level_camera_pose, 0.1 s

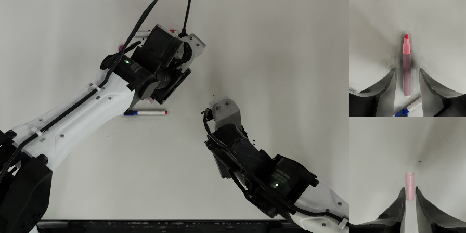R 106 704 51, -25 86 44, 90 4 43, 12. L -28 727 213, 30 90 31, 71 0 -70, 29. Camera 752, 0 98 19, 100 0 0
R526676263475586544590504543012 L493682303530590531571500430029

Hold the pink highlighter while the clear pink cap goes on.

R526672265471582549588504546000 L492684303528591530571501430030
